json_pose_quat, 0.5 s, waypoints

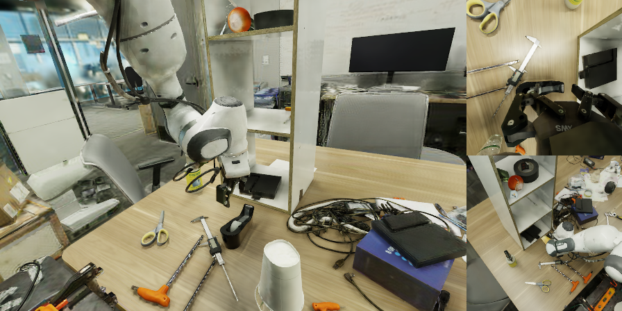R 627 47 124, 17 16 -97, 99 -4 16, 79. Camera 118 -332 563, 74 54 -41, 56 -83 -7
{"arm": {"position": [0.627, 0.047, 0.124], "rotation": [0.001, -0.710, -0.694, -0.118], "gripper": 0.079}}

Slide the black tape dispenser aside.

{"arm": {"position": [0.612, 0.029, 0.128], "rotation": [0.004, -0.537, -0.839, -0.082], "gripper": 0.080}}
